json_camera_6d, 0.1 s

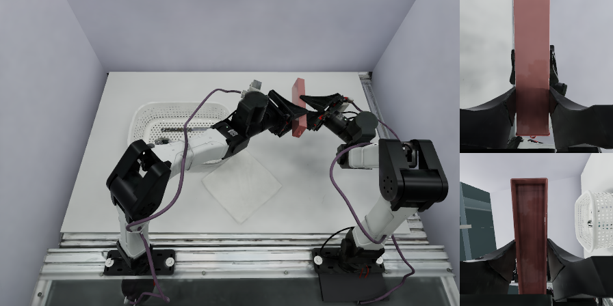R 215 -150 805, -70 -67 24, -24 54 80, 46. L 197 -108 772, 77 -39 51, 26 -55 -80, 46. Camera 856, 0 -50 -87
{"right": {"position": [0.215, -0.150, 0.805], "rotation": [0.673, -0.503, 0.542, -0.241, 0.543, 0.804], "gripper": 0.046}, "left": {"position": [0.197, -0.108, 0.772], "rotation": [-0.590, -0.740, 0.321, 0.256, -0.549, -0.796], "gripper": 0.046}}

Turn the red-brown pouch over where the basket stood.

{"right": {"position": [0.214, -0.149, 0.807], "rotation": [0.674, -0.502, 0.542, -0.234, 0.551, 0.801], "gripper": 0.009}, "left": {"position": [0.198, -0.109, 0.771], "rotation": [-0.590, -0.741, 0.322, 0.247, -0.545, -0.801], "gripper": 0.001}}
